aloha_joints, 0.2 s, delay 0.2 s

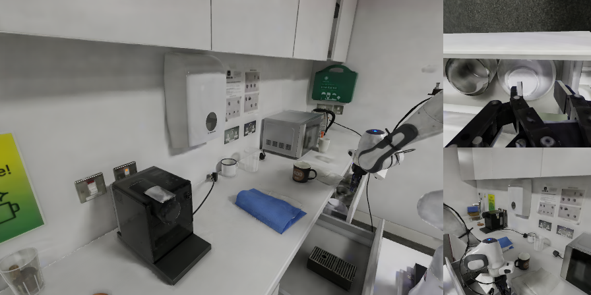R joints -102 11 48 -140 -26 159 -30, 333 -425 -2, 11 -21 -97, 1 98 -21, 41. Camera 230 783 594, 60 -72 -35, -76 -64 0
[-1.780, 0.188, 0.843, -2.445, -0.460, 2.772, -0.532, 0.46]

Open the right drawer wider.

[-1.725, 0.520, 0.746, -2.104, -0.395, 2.545, -0.735, 0.46]
